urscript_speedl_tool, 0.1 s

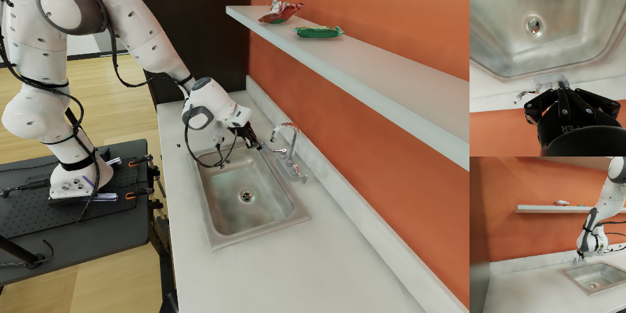R 91 560 642, 59 81 3, -5 0 100, 0. Camera 778, -1 69 72, 100 1 0

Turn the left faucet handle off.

speedl(in_tool([-0.002, 0.129, 0.002, -0.03, 0.00, -0.08]), a=5)
rq_move(254)
